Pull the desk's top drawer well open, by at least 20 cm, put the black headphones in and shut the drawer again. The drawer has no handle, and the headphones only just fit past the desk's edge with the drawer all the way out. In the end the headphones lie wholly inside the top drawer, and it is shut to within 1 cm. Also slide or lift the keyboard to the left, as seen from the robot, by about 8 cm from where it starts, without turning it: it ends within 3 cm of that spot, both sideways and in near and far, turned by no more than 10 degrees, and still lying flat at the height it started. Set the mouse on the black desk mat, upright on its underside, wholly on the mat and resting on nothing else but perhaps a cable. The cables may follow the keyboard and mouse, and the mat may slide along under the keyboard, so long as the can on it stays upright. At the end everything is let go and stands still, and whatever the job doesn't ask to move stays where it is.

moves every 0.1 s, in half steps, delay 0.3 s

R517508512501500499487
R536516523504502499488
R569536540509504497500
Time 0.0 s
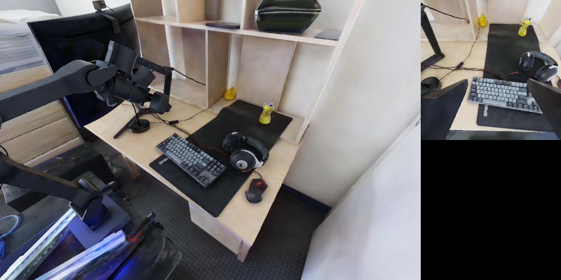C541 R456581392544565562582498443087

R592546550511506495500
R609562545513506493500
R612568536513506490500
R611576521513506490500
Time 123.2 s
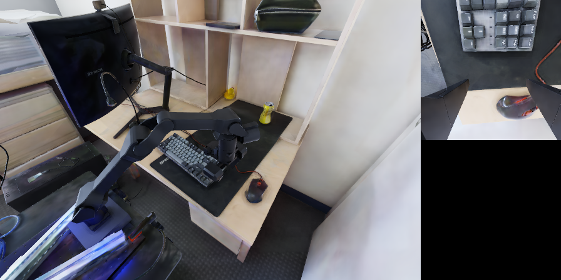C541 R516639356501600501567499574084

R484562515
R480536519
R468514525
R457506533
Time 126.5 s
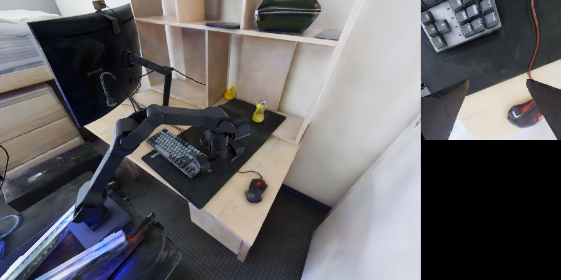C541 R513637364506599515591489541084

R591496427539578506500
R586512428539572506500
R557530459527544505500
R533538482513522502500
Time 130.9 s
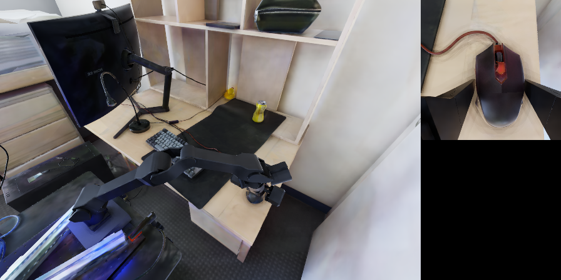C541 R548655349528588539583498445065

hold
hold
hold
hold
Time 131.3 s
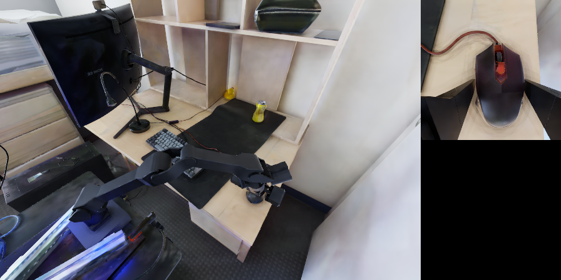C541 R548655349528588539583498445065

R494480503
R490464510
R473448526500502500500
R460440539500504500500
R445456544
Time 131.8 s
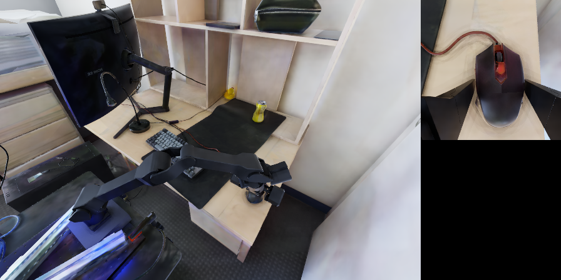C541 R547653349527588538584498445066

R443470538500504500500
R440484533
R439490531501504499500
R434496530501504499500
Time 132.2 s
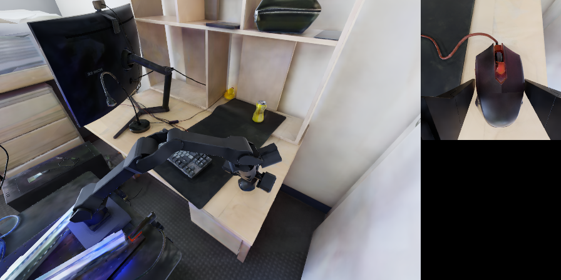C541 R538644357527589538583499444066

R432500527
R430508520501504499500
R430516520501504499500
R430528514
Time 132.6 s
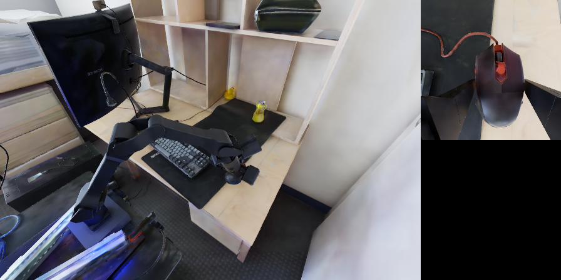C541 R525642363528589537581499442066

R432536513501504499500
R450540506
R470538504
R486526503
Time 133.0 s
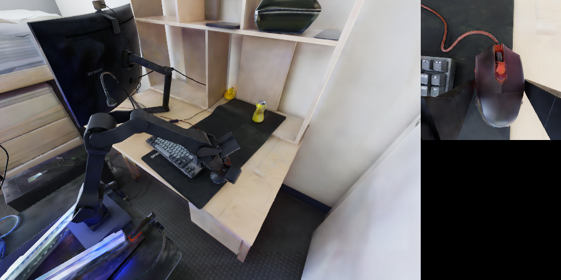C541 R511647366529589536580498440066

R494518503
R499510501
R500504497
hold
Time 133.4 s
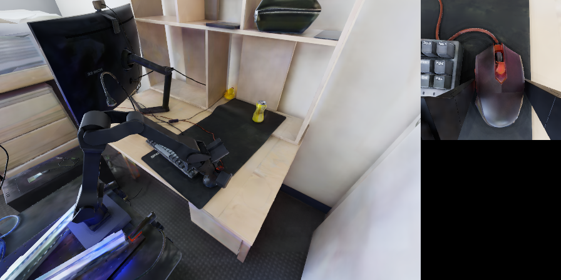C541 R505653367530588536579498439066

hold
R500500500501500501514
R500500503501500501511
R499500501500500500506
hold
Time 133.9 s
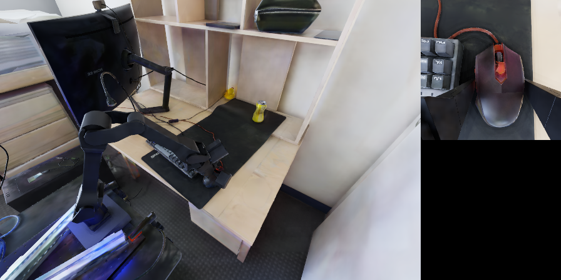C541 R505654367530588536579498439068

hold
hold
hold
hold
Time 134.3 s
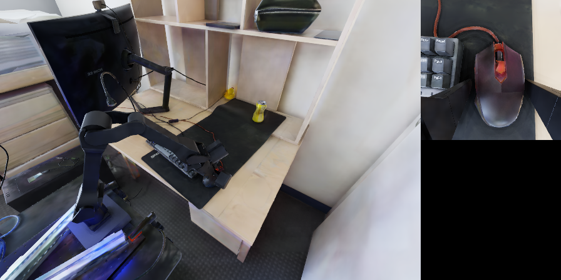C541 R504654367530588537579498439076

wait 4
R497486494
R493472487
R486448480
R482432476
R474410470500500500510
R470396465500500500510
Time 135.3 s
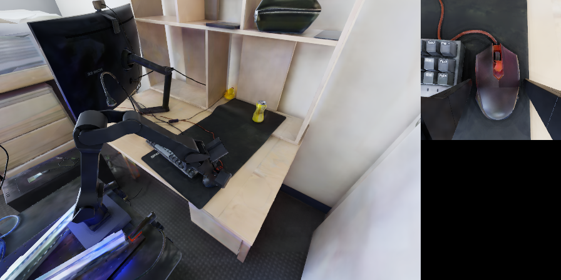C541 R504650365530588536579498439076

R472416474500500500505
R479444481
R487476490
R496492498
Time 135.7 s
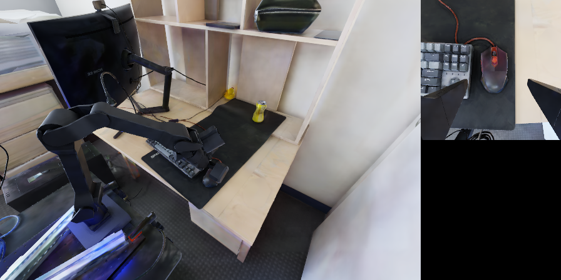C541 R499632359531588536579498438087

hold
hold
hold
hold
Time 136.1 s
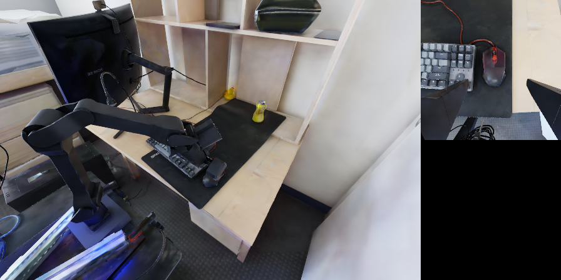C541 R497627357531588536579498438085

hold
hold
hold
hold
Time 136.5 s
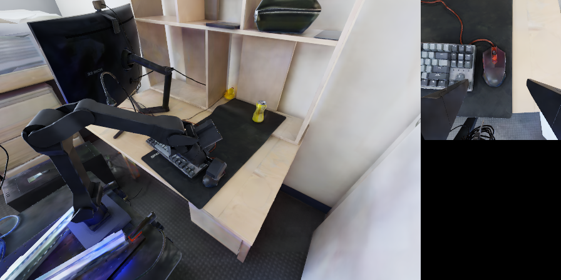C541 R497627357530588536579498438085

hold
hold
hold
hold
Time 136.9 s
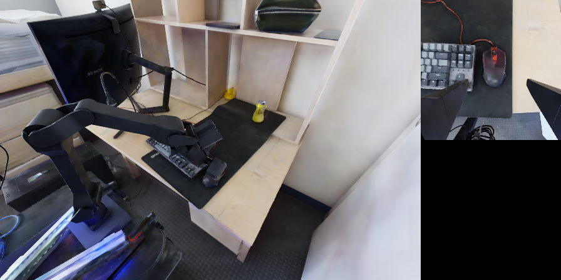C541 R497627357530588536579498438085

hold
hold
hold
hold
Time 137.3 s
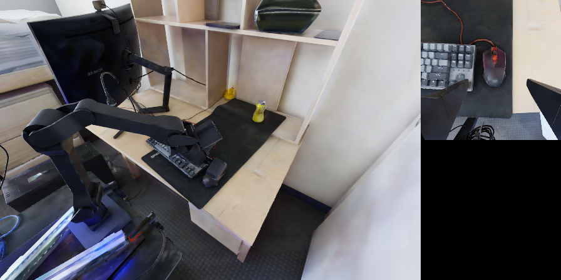C541 R497627357530588536579498438085

done
